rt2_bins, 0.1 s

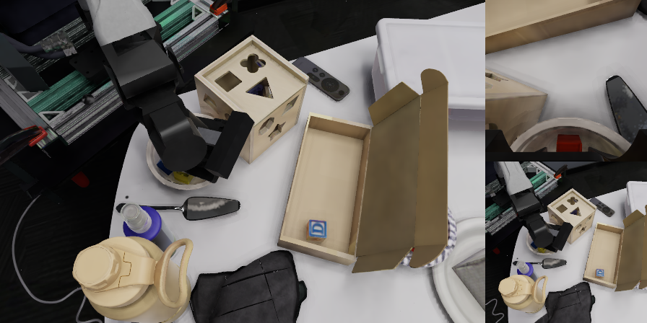R 321 -60 33, 36 30 -89, 28 -94 -20, 49. Camera 563 -229 582, -30 34 -89, 75 67 0

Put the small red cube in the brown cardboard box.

0 128 129 128 129 127 128 86
